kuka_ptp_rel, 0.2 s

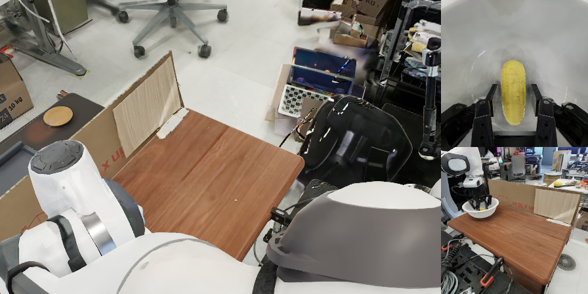R joints 80 57 -61 -116 65 127 84, 539 203 18, 0 -1 -100, -98 21 0, 46. Camera 151 407 790, 38 -56 -73, -83 -56 0

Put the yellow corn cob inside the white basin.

PTP_REL {A1 2.53, A2 -1.79, A3 -3.98, A4 -0.84, A5 -2.20, A6 -2.46, A7 0.98}
GRIP(46.1)
